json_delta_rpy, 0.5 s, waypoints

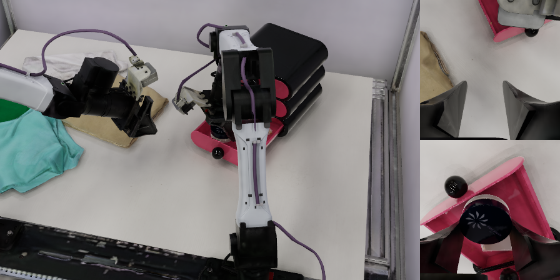R 378 -175 67, -20 19 -96, 81 58 -6, 63. L 305 -3 121, 60 -61 -52, -71 -70 0, 50. Camera -659 -363 1048, 70 15 -70, 21 -98 0

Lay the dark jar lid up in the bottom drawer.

{"right": {"position": {"x": 8.8, "y": 2.8, "z": -25.5}, "rotation": {"roll": 4.2, "pitch": 0.1, "yaw": -0.2}, "grip": 0.62}, "left": {"position": {"x": -0.3, "y": 0.0, "z": 0.2}}}
